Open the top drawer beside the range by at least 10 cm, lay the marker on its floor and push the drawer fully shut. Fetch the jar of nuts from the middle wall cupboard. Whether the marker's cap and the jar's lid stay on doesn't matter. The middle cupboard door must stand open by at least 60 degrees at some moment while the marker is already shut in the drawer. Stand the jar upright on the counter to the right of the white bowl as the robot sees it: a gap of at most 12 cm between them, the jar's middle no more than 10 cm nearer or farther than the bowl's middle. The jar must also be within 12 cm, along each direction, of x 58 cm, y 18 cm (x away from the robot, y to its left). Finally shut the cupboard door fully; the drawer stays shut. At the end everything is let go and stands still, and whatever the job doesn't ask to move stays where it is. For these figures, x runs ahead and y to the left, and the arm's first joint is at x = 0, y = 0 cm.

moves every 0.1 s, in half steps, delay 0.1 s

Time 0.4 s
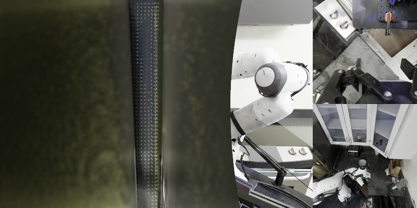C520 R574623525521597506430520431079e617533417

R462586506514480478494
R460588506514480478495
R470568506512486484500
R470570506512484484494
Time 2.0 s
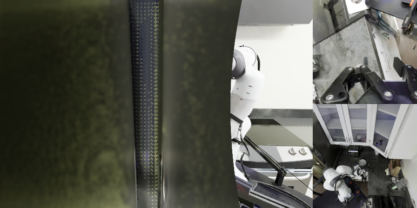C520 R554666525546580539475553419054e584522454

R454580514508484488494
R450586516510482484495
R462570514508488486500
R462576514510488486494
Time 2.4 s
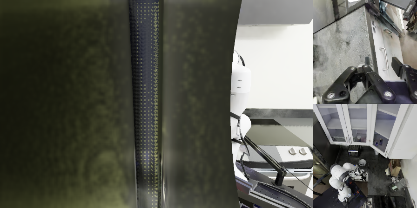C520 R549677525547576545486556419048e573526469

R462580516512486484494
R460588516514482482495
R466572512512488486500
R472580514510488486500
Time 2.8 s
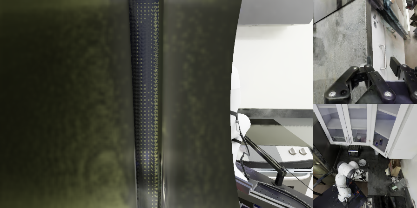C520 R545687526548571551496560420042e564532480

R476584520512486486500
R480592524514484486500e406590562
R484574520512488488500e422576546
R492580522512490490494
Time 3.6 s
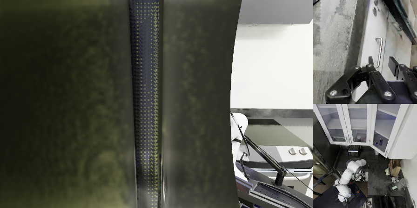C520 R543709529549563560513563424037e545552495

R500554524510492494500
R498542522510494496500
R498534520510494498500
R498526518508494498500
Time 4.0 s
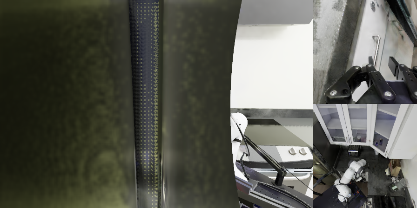C520 R544718530549560562517564425037e540561499

R498522518508496498500
R498518516508496500500
R498516516508496500500
R500516516508496500500
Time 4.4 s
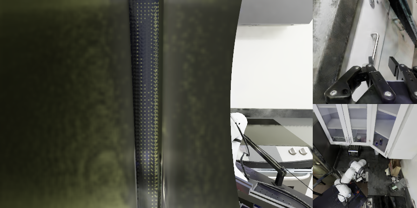C520 R544721531549560563519564425037e538564500

R500512514508496500500
R498506514508496500500
R498502512508496500500
R496498512508498500500
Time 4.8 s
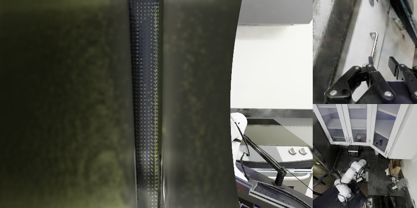C520 R545722531549559564520564425037e537566500

R498496512508498502500
R498496512508498502500
R498496508506498502500
R500498504
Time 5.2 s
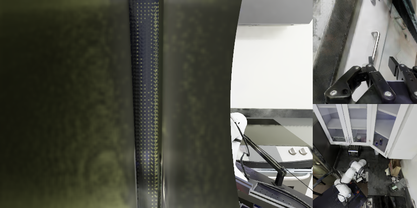C520 R544722532548558566520566427037e537567500

hold
hold
hold
hold
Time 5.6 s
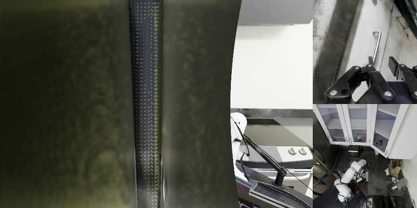C520 R544722533548557566520567428037e536567500

R506510510
R512518518
R518532528
R524544534
R524550536
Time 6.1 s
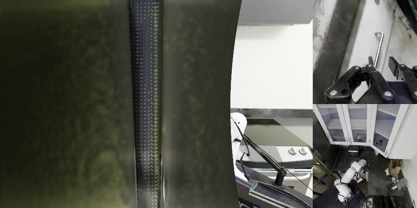C520 R546724536548556568521568429037e536570501

R524556536
R518550526494504502500
R512542518494504502500
R506530506492504504500
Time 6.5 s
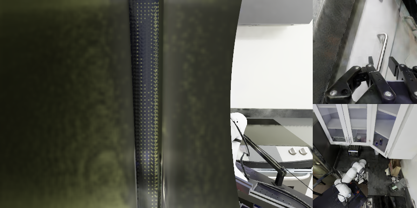C520 R550729542548554569522568430037e536575504

R500522500492502504500
R498514496492502504493
R498510498492502504493
R498508498492504504489
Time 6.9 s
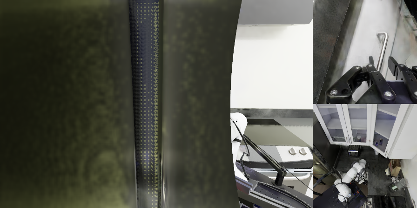C520 R550730543548554569522568430029e536576505

R498508500492504504494
R500508500492504504490
R500506500492504504494
R500506500492502504489
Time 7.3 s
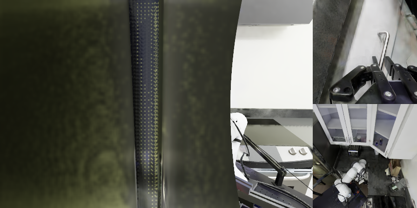C520 R550730543548554569522569431018e536576505

R500504500492502504494
R500502500492502502484
R500502502492502502484
R500502502492502502484
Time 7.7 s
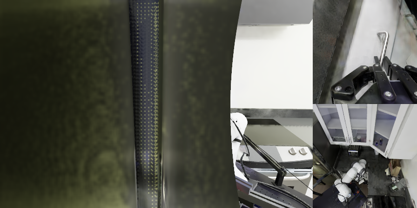C520 R550731543548555568521569430015e536576505

R500502502492502502490
R500502500492502502490
R500502502492502502490
R500502502494500500490
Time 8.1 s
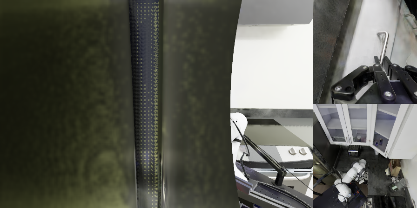C520 R550731543548555568520568430015e536576505

R500502502494500500490
R500502502494500500490
R500502494490500500490
R500502486488500500490
R500502470482500502490
R498502452476500502490
R498502426468500500490
R498502400460498500490
R497500376454498498490
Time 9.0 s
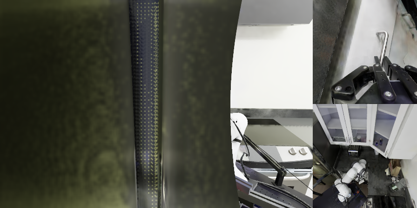C520 R550731541548560565518565426014e538574505

R497500358448498498490
R497500380456498496490
R497498380456498496490
R497498382456496496490
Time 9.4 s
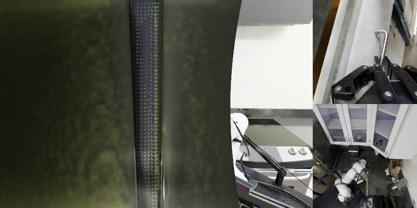C520 R549731527547569555517553417014e540569505

R500498402462496496490
R500496402462496496490
R500496408462496496490
R500496410464496496490
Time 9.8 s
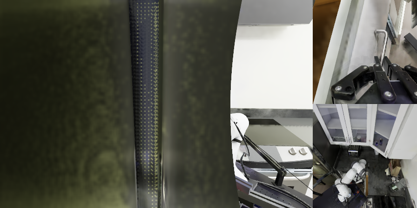C520 R549731518547575546517544412014e542567506

R500496418466496496490
R502494424470496496490
R502494430472494496490
R502494436474494496490
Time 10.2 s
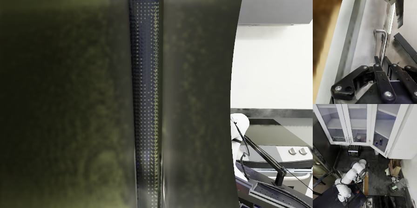C520 R549731511547579539517536408014e543566506

R502494440476494496490
R502494442476496496490
R502494444476496496490
R502494446476494496490
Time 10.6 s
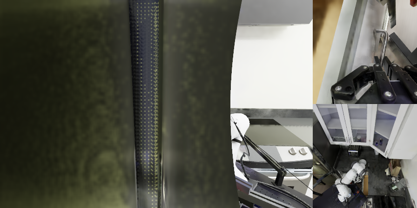C520 R549731509546580537517533407014e544565506

R502494446476496496490
R502494446476496496490
R502494446476496496490
R502494446476496496490
R502494446476496496490
R502494446476496496490
R502494446476496496490
R502494446476496496490
R502496472488498498514
R500500500500500500500
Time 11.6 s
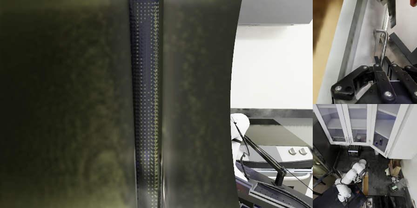C520 R549731508546581537517533407018e544565506

R500500500500500500512
R500498506
R500498506
R500498506
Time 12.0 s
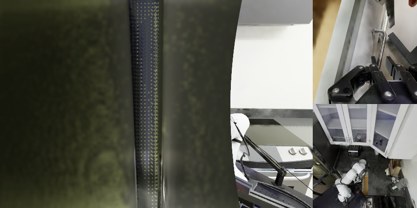C520 R549731508546581537517532407026e544565506

R500498506
R500498506
R500498506
R500498506
R500498506
R500498506
R490480500
R480462494
R464422498
R454384502
R450350512
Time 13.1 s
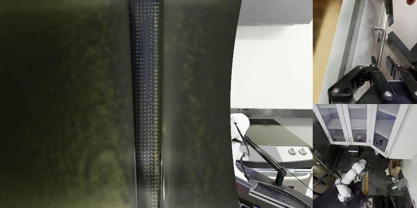C520 R543725507546581535514533407026e547558502

R454328522500494500500
R456322532498494506500
R460324538496494512500
R456332544492496522500
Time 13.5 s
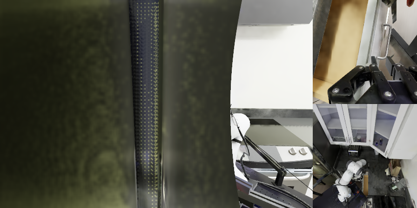C520 R534705511543583535513533406026e554544493

R450342544490496530500
R442352550488496538500
R434360552486496542500
R434388550486494542500
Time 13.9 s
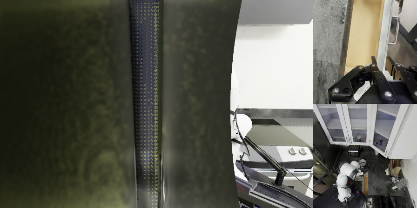C520 R522685519528592529506528404026e568530480

R434414548488494540500
R444442538490494534500
R440468536488494534500
R432482540488494536500
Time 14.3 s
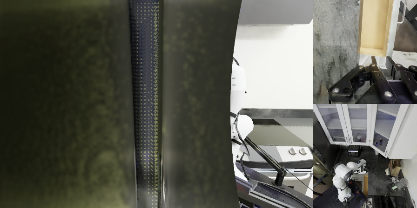C520 R512674526509597524501524403026e574526473

R438490538488496532500
R430500544488496534500
R418510548486496538500
R422516542486494534500
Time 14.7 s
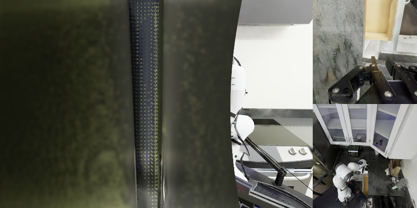C520 R502672532489598519497519402026e575528478

R416520546484494536500
R410520550484496538500
R414516546486496536500
R412516550486496538500
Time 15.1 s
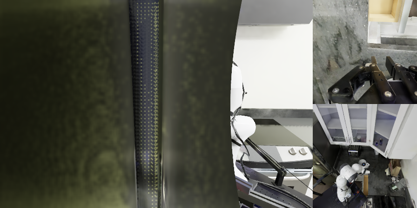C520 R494673538475596514495513401026e576532488

R414514546486496536500
R418512544486496536500
R430510538488496530500
R438508534490496526500e526558576
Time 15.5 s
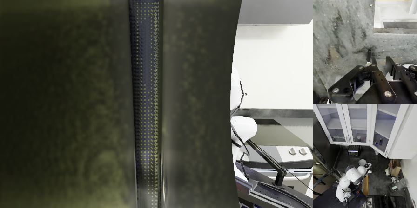C520 R485675543462592508493506400026e579539500

R446504530494496524500e520552564
R450500524496496522500
R456498520496498518500
R464498520496498516500
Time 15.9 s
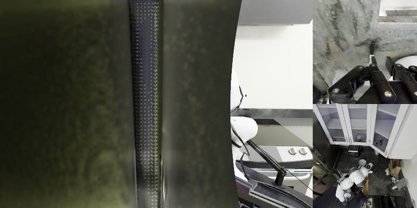C520 R479676546454589505493502400026e582544508

R466498522496498516500
R468498522498498516500
R468498522498498514500
R474498518498498512500
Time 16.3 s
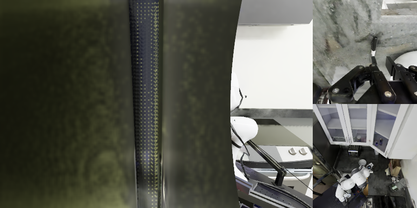C520 R476677548449586503493500400026e584548512

R478496514500496510500
R484494512500496508500
R486494510502496506500
R488494510502498506500
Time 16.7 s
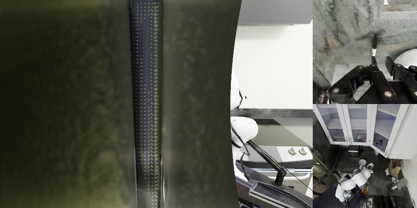C520 R475677548448585503493499400026e585550513

R490494510502498506500
R492494508
R496498506
R498500504
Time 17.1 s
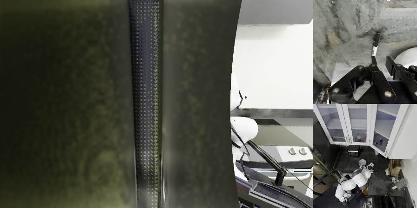C520 R474676549446584503494499400026e585551514

hold
hold
hold
hold
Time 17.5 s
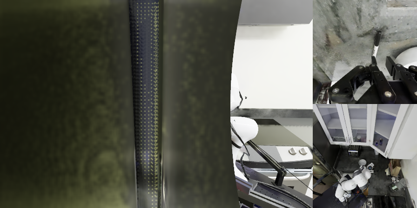C520 R474676550445584503494499400026e585552515

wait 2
R498518498
R494536498
R490566496
R484590496
R482576496
R478574498
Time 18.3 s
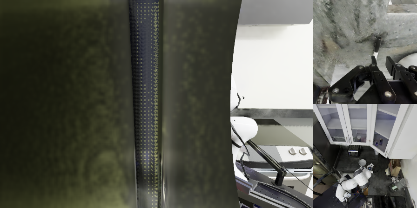C520 R473685548446584503494499400026e581556518

R478568502
R480558506
R480548508
R484532506
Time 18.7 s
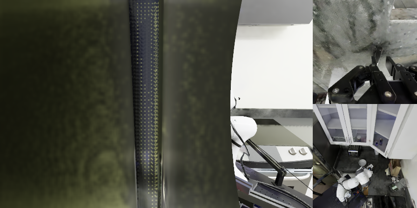C520 R470693548445584502494498400026e577562521

R490520506
R496512506
R498510504
R500510504502500498493
